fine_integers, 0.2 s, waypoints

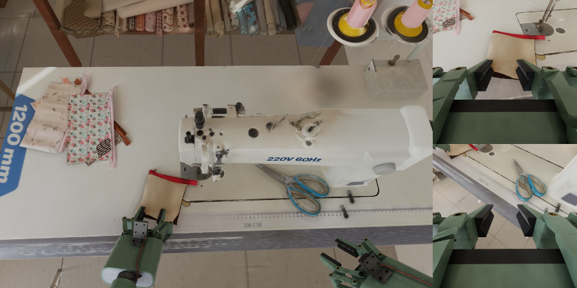R 623 -293 95, 53 37 -76, 57 -82 0, 38. L 744 104 24, 73 -13 -67, -17 -99 0, 38. Camera 586 -10 793, 40 -6 -92, -7 -100 4
62255,-29253,9450,-26443,-8312,-9687,3805,74409,10404,2373,27927,-2382,12480,3800

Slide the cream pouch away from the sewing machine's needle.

62263,-29225,9452,-26438,-8316,-9687,4032,74362,11874,2288,27982,-2309,12352,4018
